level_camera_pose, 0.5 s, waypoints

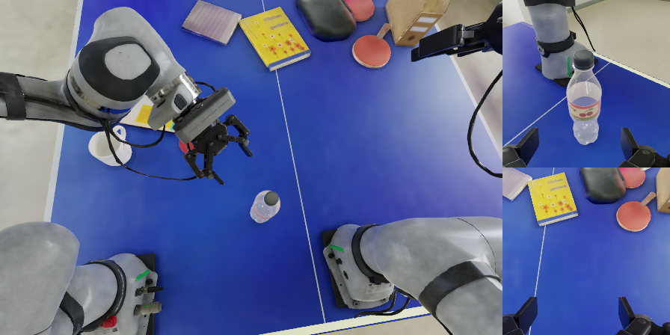R 366 312 336, -4 88 47, 99 -3 14, 90. L 1 501 161, 60 58 -56, -68 0 -73, 90. Camera 706, 6 95 32, 100 -7 0
R591578334496588547599497514090 L500625290560558444432500427090

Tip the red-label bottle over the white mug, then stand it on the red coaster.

L519645272560558444432500427090
